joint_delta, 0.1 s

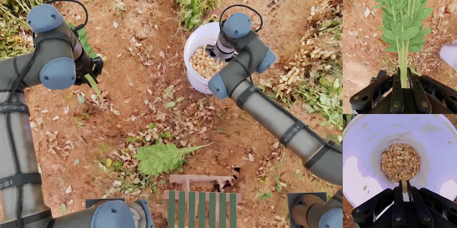R joints -50 -127 -74 -69 90 61, 637 -58 249, 0 1 -100, -36 -93 0, 13. L joints -75 -100 -85 -100 88 -16, 510 408 422, -23 -9 -97, 49 -87 -3, 19. Camera 270 158 1304, 14 -2 -99, -3 -100 1

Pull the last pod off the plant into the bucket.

R499457458584500499499 L530490503587566569482
